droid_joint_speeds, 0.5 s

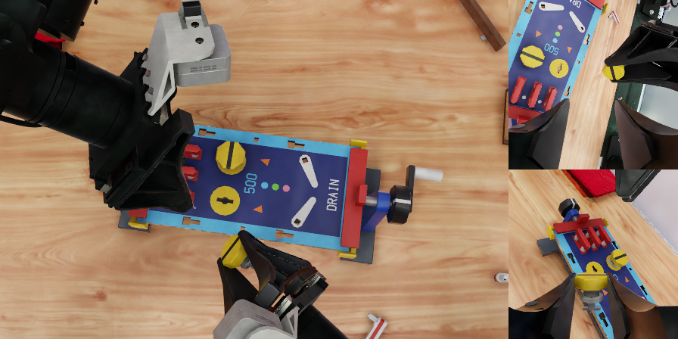R joints 71 72 29 34 24 -22, 199 21 196, 68 73 -12, 70 -58 43, 32. L joints -24 102 108 -83 47 36, 265 70 260, -16 -72 -67, -87 -22 44, 49. Camera 148 -1 755, 24 0 -97, 0 -100 0

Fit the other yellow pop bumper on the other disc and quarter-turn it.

[-0.07, 0.06, 0.06, 0.15, 0.01, -0.14, 1.00, 0.03, -0.09, -0.10, 0.11, 0.10, -0.17, 0.45]
